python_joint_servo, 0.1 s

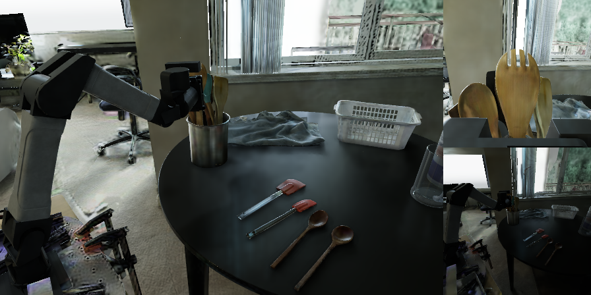R joints 8 114 76 38 -32 -2, 559 166 222, 77 64 1, 64 -77 5, 19. Camera 25 -575 518, 58 68 -46, 76 -65 -2
arm.servo_j([0.136, 1.985, 1.324, 0.670, -0.556, -0.043])
arm.gripper.move(0.019)

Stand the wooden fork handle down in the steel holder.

arm.servo_j([0.139, 1.999, 1.312, 0.684, -0.553, -0.048])
arm.gripper.move(0.006)
